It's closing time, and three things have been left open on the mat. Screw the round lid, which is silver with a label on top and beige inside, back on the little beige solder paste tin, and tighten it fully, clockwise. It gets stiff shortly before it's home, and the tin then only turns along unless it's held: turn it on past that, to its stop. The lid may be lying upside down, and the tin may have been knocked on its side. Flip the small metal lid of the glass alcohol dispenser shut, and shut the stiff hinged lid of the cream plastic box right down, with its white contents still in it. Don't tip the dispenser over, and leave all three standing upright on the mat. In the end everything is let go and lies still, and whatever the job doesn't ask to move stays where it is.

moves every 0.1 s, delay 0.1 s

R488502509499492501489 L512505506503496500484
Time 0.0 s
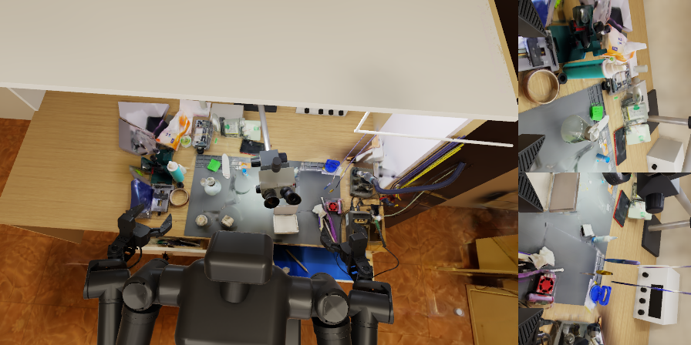C569 R577789312483559579598501521108e565739179 L408789326525557578595503468108e405749192

R476505517498484502489 L523510511506492500484
R472505522499483502480e553507528 L535511513506493498469e506497496
R471505523499485503485e548507531 L536512512505495497476e494495499
R473506519499487502490 L532512509504497498485
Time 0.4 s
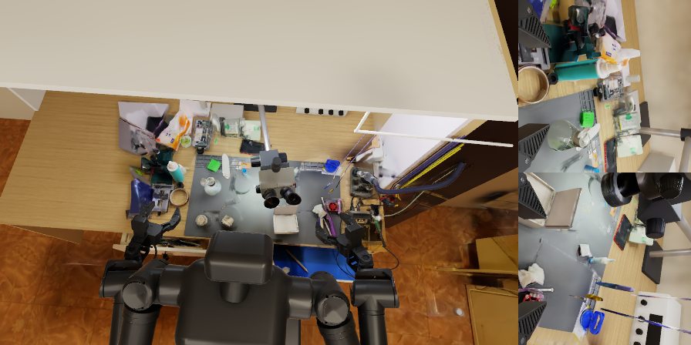C569 R568791319466560573592504539094e579741186 L415792331516551585597506478085e409749191

R474505520499487502486 L528513508504495498478
R472506521498486502489 L529512511505494498482e493507507
R475505520499487502491 L527511510504495498487e485506509
R474505519499485502486 L528512508505496499478
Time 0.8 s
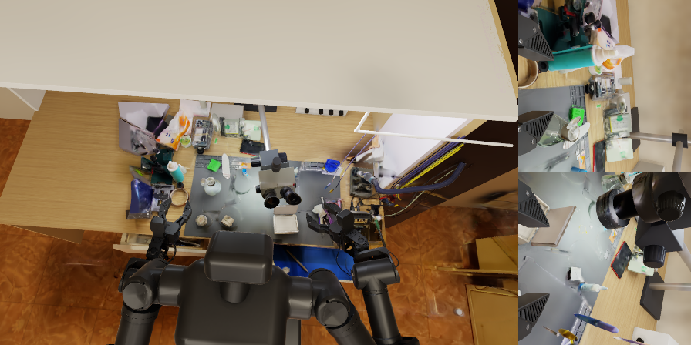C569 R557793327451560564583508556079e593746200 L425796335509544589599506487061e408752193

R472506520498482503488 L528511510506493499482
R483502515499489501491 L520510506503495498487e493511511
R487503511500489501486 L517507506504495498478e486510513
R481506509499484503488 L516507508506494500481
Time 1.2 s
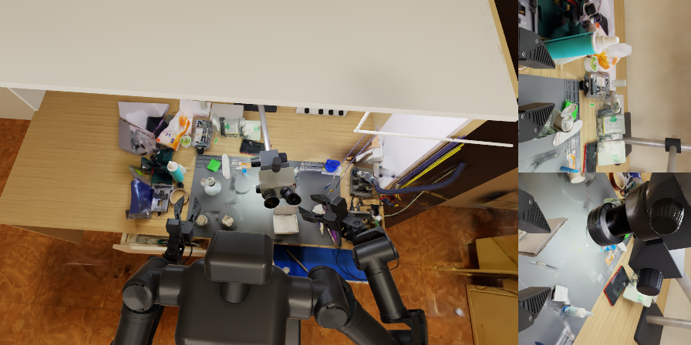C569 R548795333438559551570512571066e603747215 L433799338501538593600506497041e407756197

R490505508499490501491 L515508504503497499486
R492505505499489501494 L510506504504495499483e496511512
R487507501498484503500 L508505507506492500487e496515516
R490508502498482502495 L512508507506493499488
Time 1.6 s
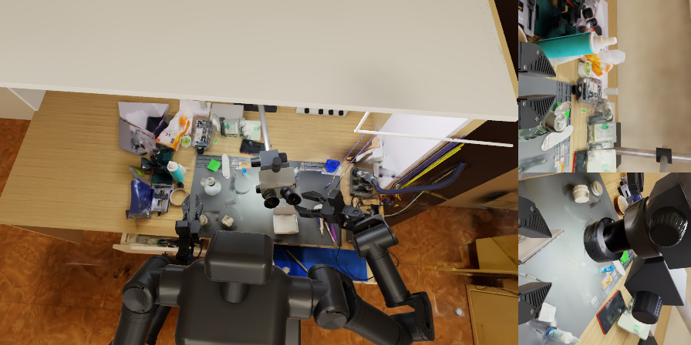C569 R542797335427557537554515583056e609746226 L437801341492531595600506507020e407761201

R492507500498481502500 L508506508507492499493
R495506500498481502494 L504506507507492499495e503517518
R496506500498482502500 L502506506507492499500e496516521
R498503503499490501500 L503504504504496500500
